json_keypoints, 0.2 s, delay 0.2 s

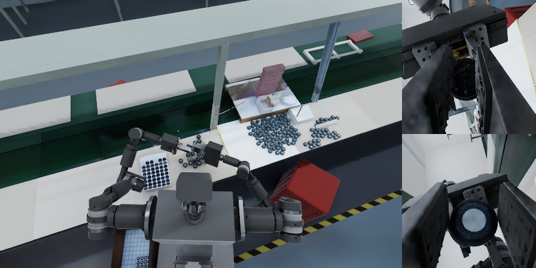R 410 20 224, 36 93 -3, -21 5 -98, 29. L 391 55 230, -21 -95 -22, 12 20 -97, 12. Camera -134 -15 1278, 52 0 -86, 2 -100 1
{"right": {"points": [366.1, -91.6, 228.0, 415.0, 18.8, 248.4, 404.8, 21.3, 200.2]}, "left": {"points": [417.0, 169.0, 256.5, 393.3, 57.9, 214.8, 389.5, 51.6, 246.0]}}

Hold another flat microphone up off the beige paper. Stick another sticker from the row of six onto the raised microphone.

{"right": {"points": [364.6, -89.7, 229.5, 411.7, 21.3, 244.8, 404.0, 23.1, 207.2]}, "left": {"points": [403.0, 199.0, 276.6, 381.2, 90.7, 220.2, 373.5, 78.6, 281.3]}}
